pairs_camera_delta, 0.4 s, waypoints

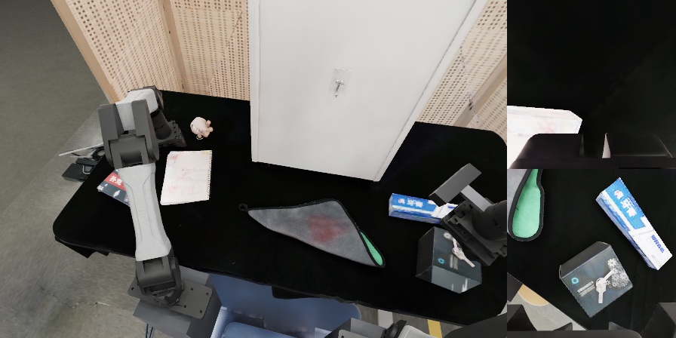R 450 162 549, 10 38 92, 80 -59 15, 41. L -247 -88 977, 7 49 87, -29 -82 49, 0. Camera 725, -1 -62 -78

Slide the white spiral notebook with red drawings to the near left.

R: position x=+0 y=+0 z=+0 grip=+2 | L: position x=+2 y=+2 z=+5 rotation rx=+1.3 ry=-0.8 rz=+0.0
